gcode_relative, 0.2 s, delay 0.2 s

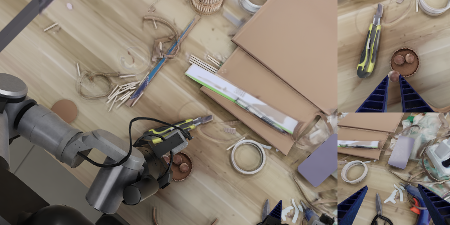R 344 -228 115, 76 19 -62, 23 -97 0, 103. L 250 108 63, 39 -13 -91, -31 -95 0, 23. Camera 171 32 1023, 19 14 -97, 61 -79 0

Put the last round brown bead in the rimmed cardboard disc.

T1 G91 G1 X0.0 Y0.0 Z0.0 A0.0 B0.0 C0.0 S103.4
T2 G91 G1 X-1.9 Y-8.8 Z-2.2 A-0.1 B0.1 C-0.9 S11.8
